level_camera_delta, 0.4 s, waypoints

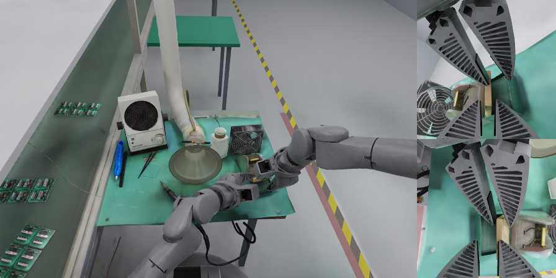R 226 751 591, -9 93 36, -24 -37 90, 30. L 174 758 603, 57 48 66, 18 72 -68, 20. Camera 816, 2 68 73, 100 -3 0

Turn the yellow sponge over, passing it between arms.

R500500500500500500499 L507502503501500499499
